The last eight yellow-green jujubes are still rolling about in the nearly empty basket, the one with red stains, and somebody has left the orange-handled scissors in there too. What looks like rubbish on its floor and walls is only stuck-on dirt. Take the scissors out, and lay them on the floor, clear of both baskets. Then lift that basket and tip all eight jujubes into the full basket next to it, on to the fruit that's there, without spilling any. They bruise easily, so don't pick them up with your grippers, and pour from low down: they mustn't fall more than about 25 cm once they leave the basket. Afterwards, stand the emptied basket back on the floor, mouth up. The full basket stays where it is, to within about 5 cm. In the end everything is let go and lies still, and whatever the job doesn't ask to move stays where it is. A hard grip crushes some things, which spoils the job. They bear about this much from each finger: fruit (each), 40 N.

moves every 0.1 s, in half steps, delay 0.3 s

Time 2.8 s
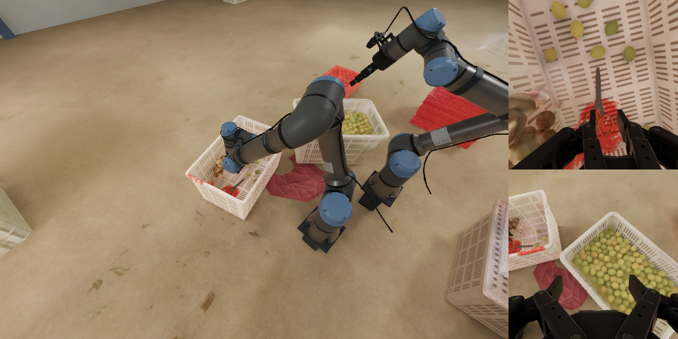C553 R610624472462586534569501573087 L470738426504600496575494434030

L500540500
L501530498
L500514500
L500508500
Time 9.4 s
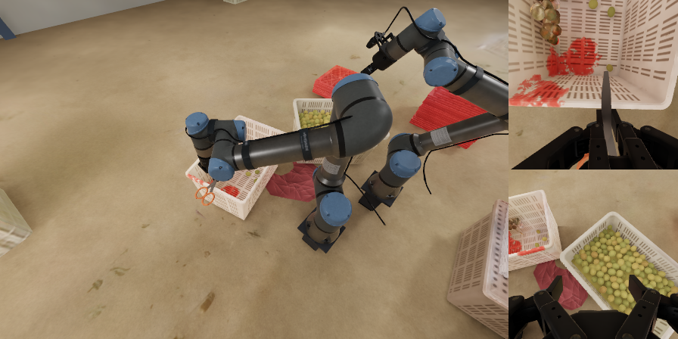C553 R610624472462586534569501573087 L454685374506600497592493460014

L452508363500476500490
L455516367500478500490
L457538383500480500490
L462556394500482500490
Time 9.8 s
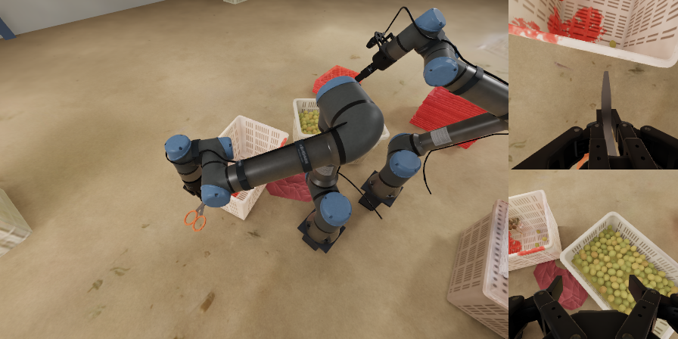C553 R610624472462586534569501573087 L445685348507600498597493475014

L469586415500484500490
L474604425500486500490
L481626438500488500490
L482634443500490500490
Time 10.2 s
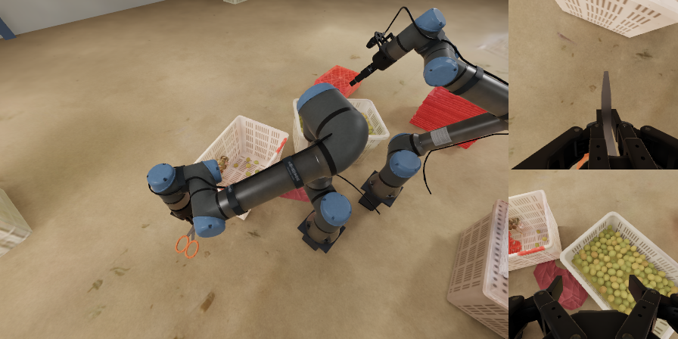C553 R610624472462586534569501573087 L437693327507600499599493488014

L483640446500490500490
L482640448500492500490
L484640449501492498490
L485638454501492498490
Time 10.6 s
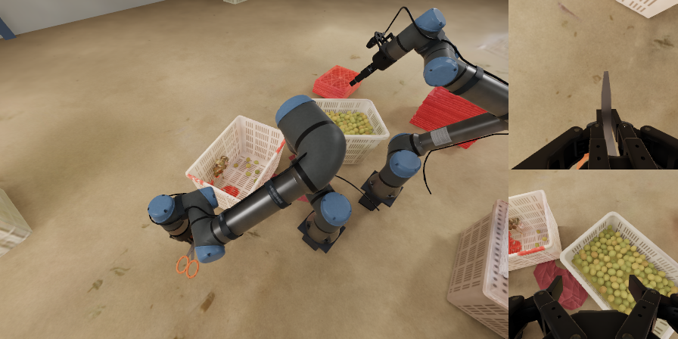C553 R610624472462586534569501573087 L434715315506600499600494495014

L487634462500492500490
L488630470502494501490
L493618480
L495608488
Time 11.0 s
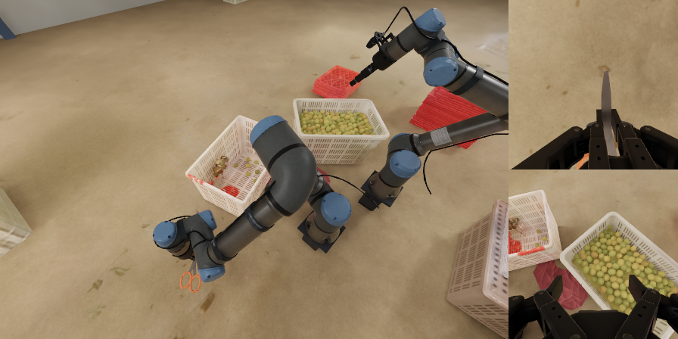C553 R610624472462586534569501573087 L431740306507600500600493500014

L498586496
L498572499
L500548500
L498534499
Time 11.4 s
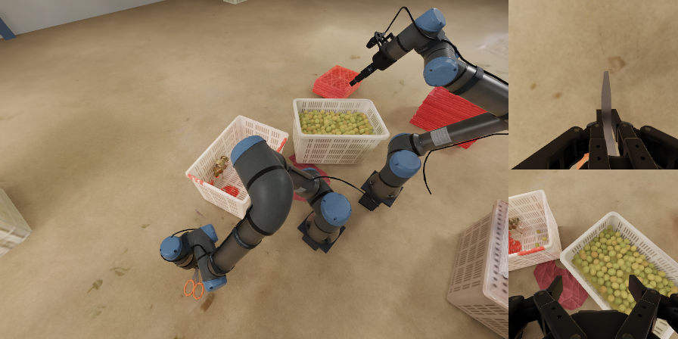C553 R610624472462586534569501573087 L430761302507600501600493502014

L498518499
L497514501
L499506502500498500516
L499504502500498500516
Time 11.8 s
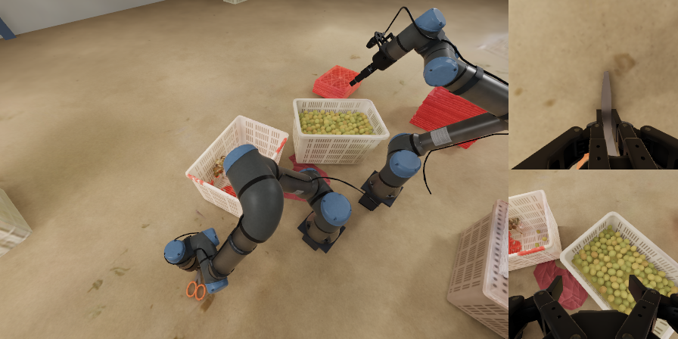C553 R610624472462586534569501573087 L430769302507600501600493502014

L499502502500498500516
L499502502500500500507
hold
hold
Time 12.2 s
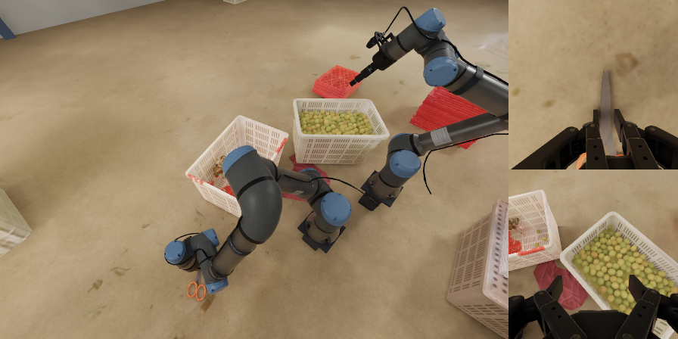C553 R610624472462586534569501573087 L430770302507600501600493503026

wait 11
R510500503 L500490500
R520500505 L500478500
R544500512 L500454507500496500500
R558500515 L503438515500494500500
R583502525 L506412534500486500500
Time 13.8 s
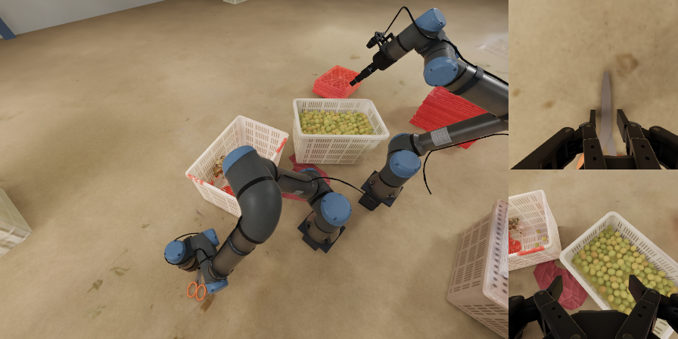C553 R611624472462586534569501573087 L429770302507600501600493503030

R597502529 L506398545500480500500
R611502532 L507382567499468502507
R614500532 L510382578500464500507
R614500534 L512378590500458500511
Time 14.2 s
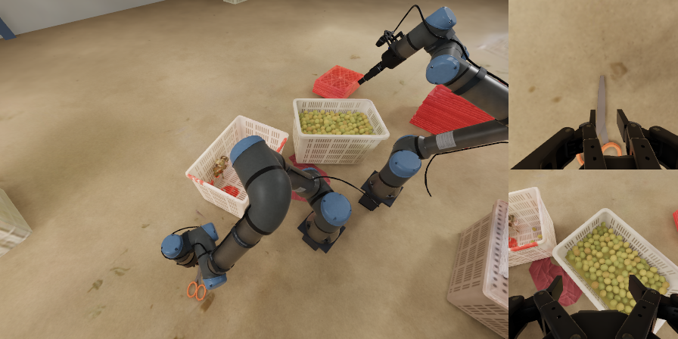C553 R623624476462586534569501573087 L430758306507600501599493509030

R614498534 L512380590500458500500
R614500534 L512378595500458500507
R615500533 L513380593500458500500
R617500534 L511378592500458500507
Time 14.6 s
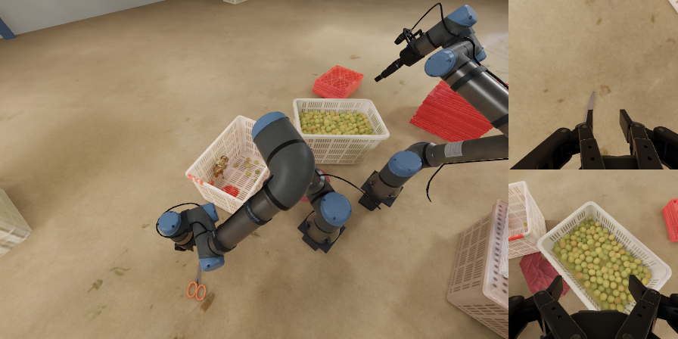C553 R644624482462586534569501573087 L431736320507600502595493532039

R617500534 L511378592500456500500
R614500534 L513382593500458500508
R614500534 L515388594500458500500
R614500534 L523408595499462502506
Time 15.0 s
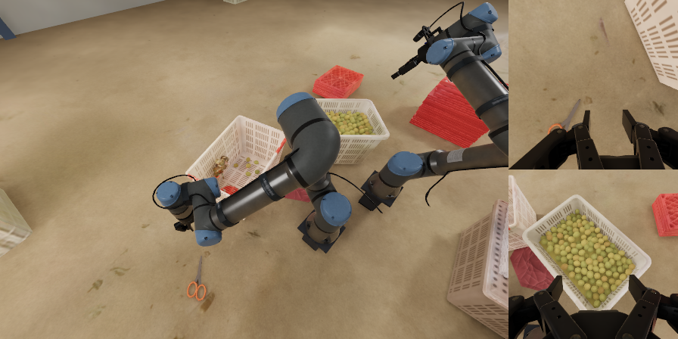C553 R666624488462586534569501573087 L434714337506600504582493556046

R617500534 L530424596502466501500
R614500532 L539450597502470501500
R609500531 L544466595500474500500
R591500527 L542486583500480500500
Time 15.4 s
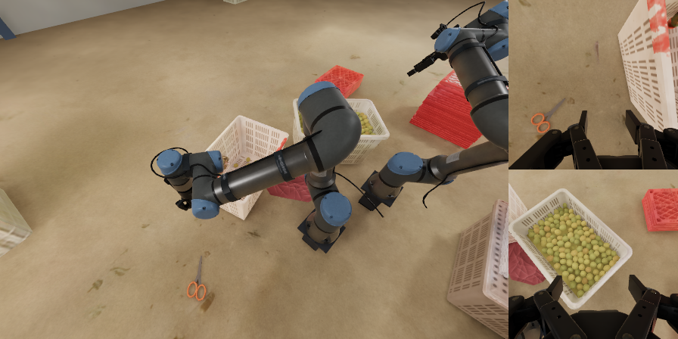C553 R684624493462586534569501573087 L436697353505600505567493574052

R576500524 L540494570500484500500
R554500515 L528500547500490500500
R540500512 L521498535500492500500
R518500506 L510498515
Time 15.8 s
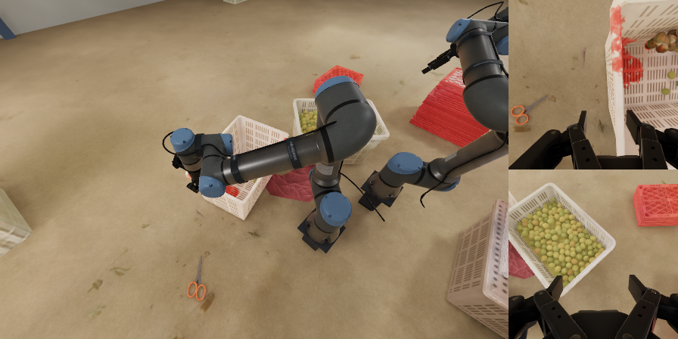C553 R706624500462586534569501573087 L444690371504600506552493585054

R506500501 L506498506
hold
hold
hold
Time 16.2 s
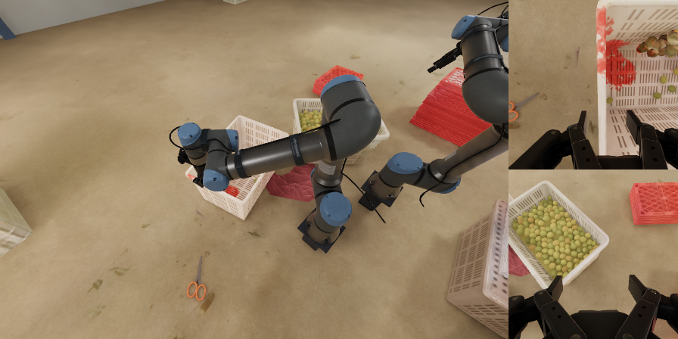C553 R712624502462586534569501573087 L447690377504600506548493587054

hold
L499514502
L496530502
L495558504
L496578507
L499590506
L500590507
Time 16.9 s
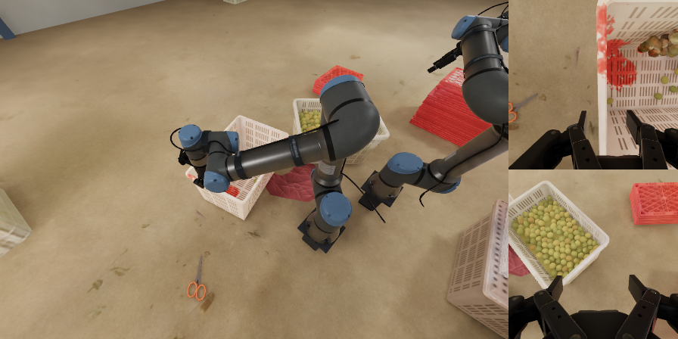C553 R712624501462586534569501573087 L447693377503600506549493587054

L501578505
L503568506
L502548504
L502536504
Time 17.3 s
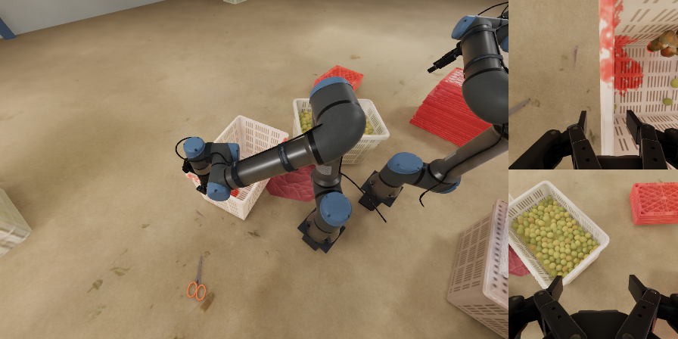C553 R712624501462586534569501573087 L447708378503600506549493587054

L499520502
L499514502
L500506500500502500460
L502504501500502500460
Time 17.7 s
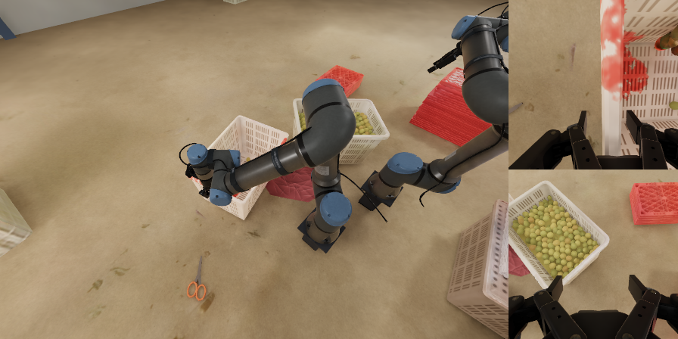C553 R712624501462586534569501573087 L447717379504600506549493587054

L502502501500500500460
L499500502500500500464
L498500499500500500479
L498500499500500500481
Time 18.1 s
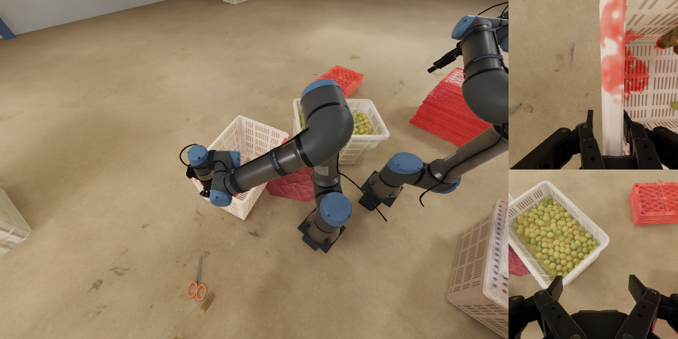C553 R712624501462586534569501573087 L447718379504600506549493587036

L500500500500500500481
L500500500500500500481
hold
hold
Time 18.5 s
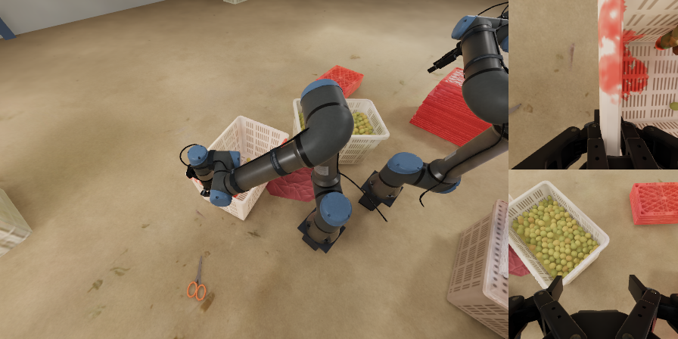C553 R712624501462586534569501573087 L448718379504600506549493587019

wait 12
L500490500497500501490
L498480499496500502490
L498456499490500506490
L497440501488498509490
L497414501481500512490
L496400500479500513490
L496386500476500514490
L498386499475498515490
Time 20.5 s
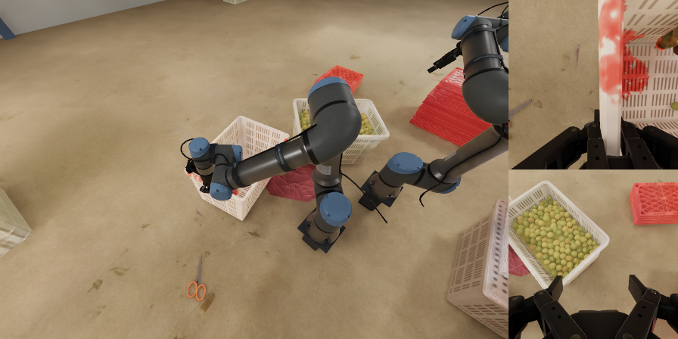C553 R712624501462586534569501573087 L447710379500600500549500587019

L498386499472500516490
L498386499471500518490
L497390498471500518490
L498394499471498518490
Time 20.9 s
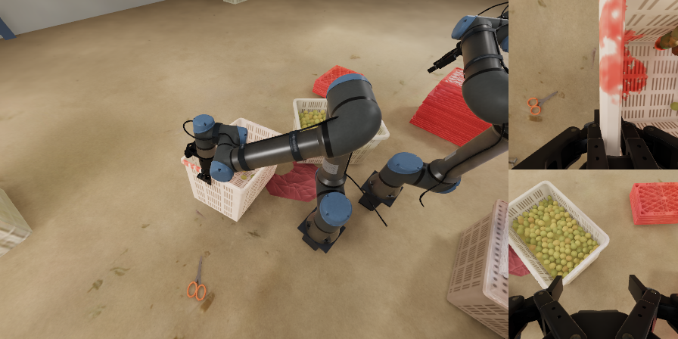C553 R712624501462586534569501573087 L447691378492598484549518586020

L498402499472500516490
L498404499472500516490
L502406501471502518490
L504406505471502518490
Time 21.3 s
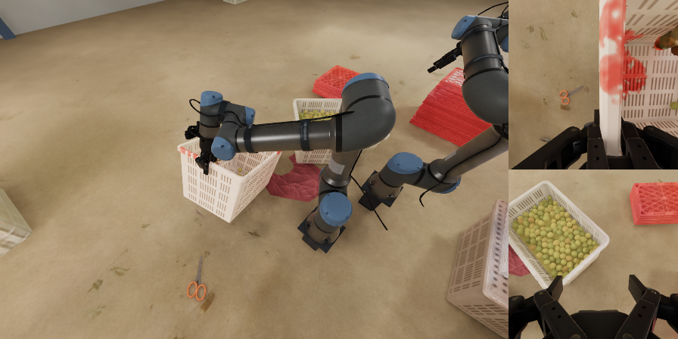C553 R712624501462586534569501573087 L446671378481592466546539580020

L511402513473508519490
L515396518476512518490
L528386531479520516490
L536380537483526513490
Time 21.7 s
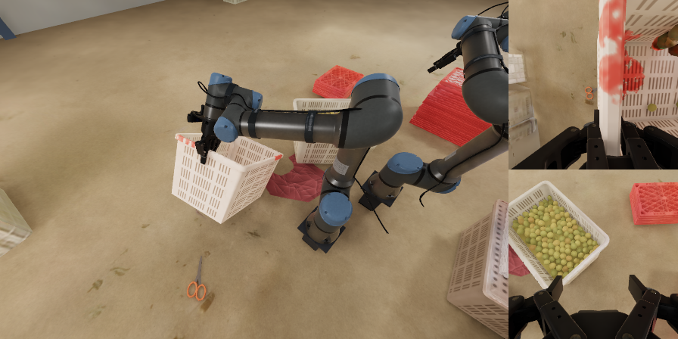C553 R712624501462586534569501573087 L447655378472582450542557570020

L547378551488532509490
L551378555490536508490
L558384564497538505490
L559388565498540503490
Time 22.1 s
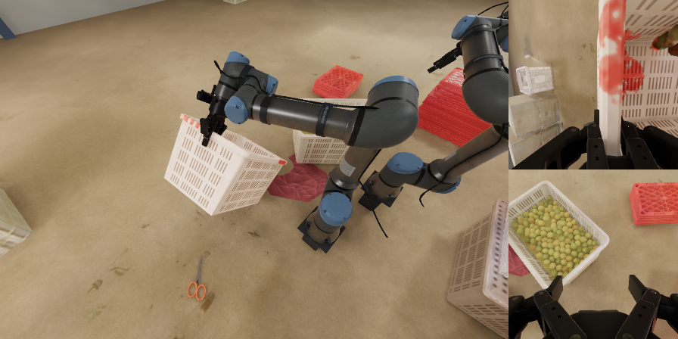C553 R712624501462586534569501573087 L452634384458572445545570556020

L564394570502542501490
L568396570500544500490
L572400572502544501490
L573404573501544503490
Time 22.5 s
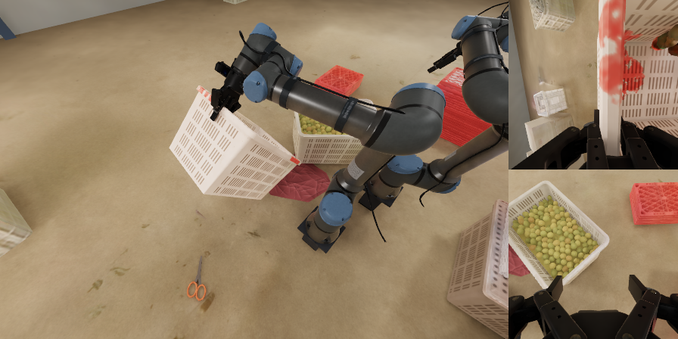C553 R712624501462586534569501573087 L462614396443569455555572542020

L576408577500544504490
L577410578499544506490
L579412579499542506490
L582414578500542507490
